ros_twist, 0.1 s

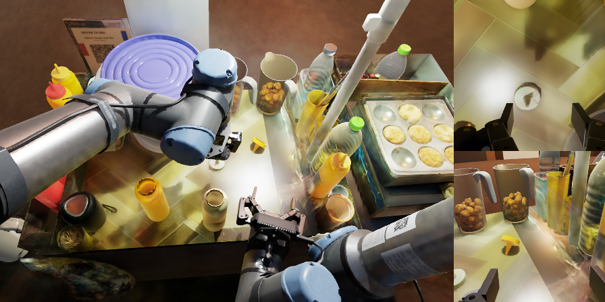R 319 -161 126, 89 -32 -31, -34 -94 0, 88. L 445 -15 116, 3 2 -100, 15 99 3, 60. Camera 75 3 766, 50 -8 -86, -7 -100 5

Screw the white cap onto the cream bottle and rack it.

right_twist: {linear: {x: 0.000, y: 0.000, z: 0.000}, angular: {x: 0.00, y: 0.00, z: 0.00}}
right_gripper: {position: 0.088}
left_twist: {linear: {x: 0.052, y: -0.037, z: -0.144}, angular: {x: -0.01, y: 0.10, z: 0.39}}
left_gripper: {position: 0.060}
